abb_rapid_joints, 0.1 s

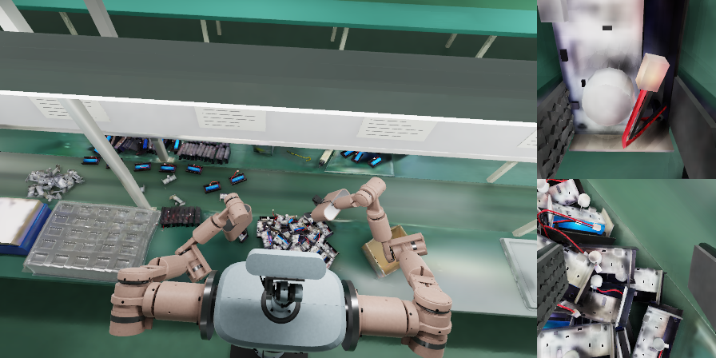R joints -49 78 67 -110 45 111 -7, 455 -140 170, 29 39 -87, 79 -61 -1, 65. L joints -112 -99 140 -100 -19 119 -114, 372 169 16, -5 -6 -100, 82 -58 0, 42. Camera -125 34 1286, 54 2 -84, 7 -100 2
T_ROB_R: MoveAbsJ [-48.9,77.6,66.6,-110.2,44.8,110.9,-6.7], vmax, fine, tool0;
T_ROB_R: g_MoveTo 64.8;
T_ROB_L: MoveAbsJ [-112.5,-98.9,139.8,-100.2,-18.6,119.4,-113.7], vmax, fine, tool0;
T_ROB_L: g_MoveTo 42.4;

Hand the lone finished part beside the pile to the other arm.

T_ROB_R: g_MoveTo 64.1;
T_ROB_L: g_MoveTo 2.1;
